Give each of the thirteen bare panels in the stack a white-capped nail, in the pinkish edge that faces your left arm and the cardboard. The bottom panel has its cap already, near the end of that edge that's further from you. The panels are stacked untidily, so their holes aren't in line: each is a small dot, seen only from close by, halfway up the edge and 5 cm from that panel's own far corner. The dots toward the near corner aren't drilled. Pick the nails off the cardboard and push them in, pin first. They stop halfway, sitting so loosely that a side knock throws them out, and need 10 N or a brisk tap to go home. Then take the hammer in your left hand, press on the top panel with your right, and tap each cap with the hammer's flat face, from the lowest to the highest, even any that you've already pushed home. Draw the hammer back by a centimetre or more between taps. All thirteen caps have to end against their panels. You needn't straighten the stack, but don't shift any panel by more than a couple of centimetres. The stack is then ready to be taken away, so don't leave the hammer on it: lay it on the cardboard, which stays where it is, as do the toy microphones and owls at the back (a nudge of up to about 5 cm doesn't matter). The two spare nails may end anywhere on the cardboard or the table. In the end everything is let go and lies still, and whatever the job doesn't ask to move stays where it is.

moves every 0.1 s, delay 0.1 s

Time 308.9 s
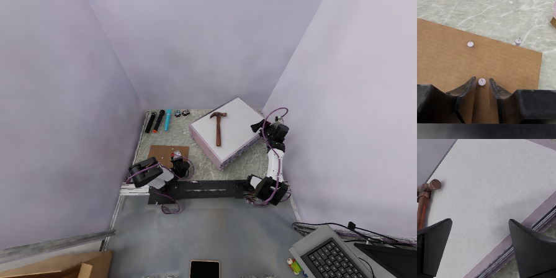C560 R591683380483533593586552497087 L446740349469523592595502531020

hold
L499499501
L499499501
L499499501
L499499501
L499499501
L498499501
L498499501
hold
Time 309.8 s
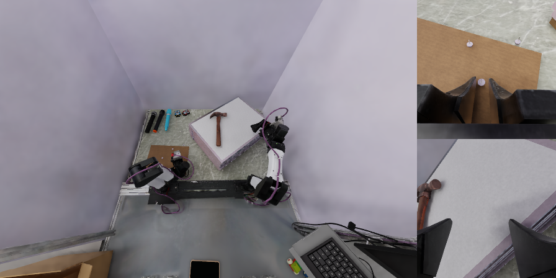C560 R591683380483533593586552497087 L446740349469523592595500531020

hold
hold
hold
hold
L500500500500500500495
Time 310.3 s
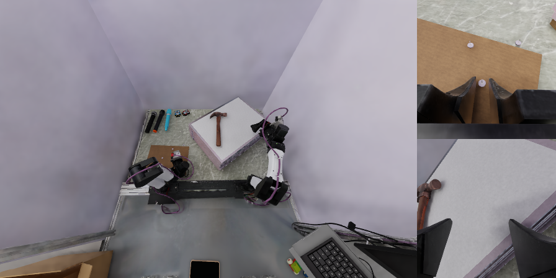C560 R591683380483533593586552497087 L446739349469523592595501531020

L500500500500500500495
L500500500500500500495
L500500500500500500495
L500500500500500500495
L500500500500500500495
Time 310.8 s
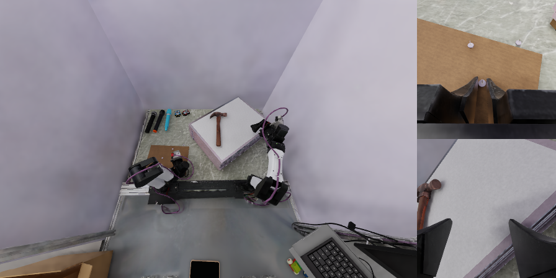C560 R591683380483533593586552497087 L446739349469523592595501531011

L500500500500500500495
L500500500500500500495
L500500500500500500495
hold
hold
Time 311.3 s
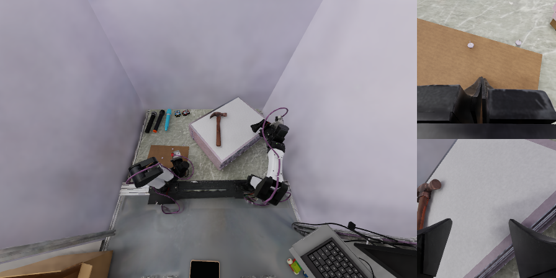C560 R591683380483533593586552497087 L446739349469523592595501531000

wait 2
L501498499499501500508
L501495498497502501500
L503492499493505500500
L505492499489507499500
L507498499482511499500
L510503499475515499500
